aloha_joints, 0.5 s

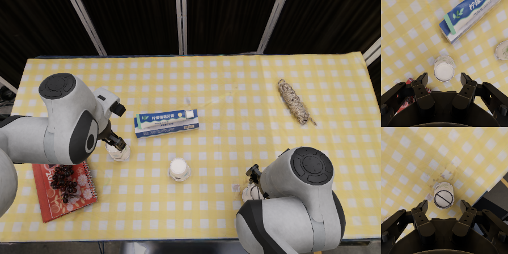R joints 13 -18 -6 -168 -4 150 13, 329 -205 120, 0 0 -100, -73 -68 0, 70. L joints -8 1 10 -147 -1 147 -16, 448 263 120, 0 -1 -100, -45 -89 1, 70. Camera 216 -13 864, 37 4 -93, 8 -100 -1
[-0.142, 0.011, 0.170, -2.567, -0.013, 2.574, -0.279, 0.82, 0.226, -0.312, -0.107, -2.933, -0.075, 2.617, 0.232, 0.82]

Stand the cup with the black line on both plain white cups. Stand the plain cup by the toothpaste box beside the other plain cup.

[-0.141, 0.124, 0.162, -2.574, -0.057, 2.692, -0.247, 0.82, 0.233, -0.148, -0.113, -2.940, -0.062, 2.789, 0.221, 0.82]
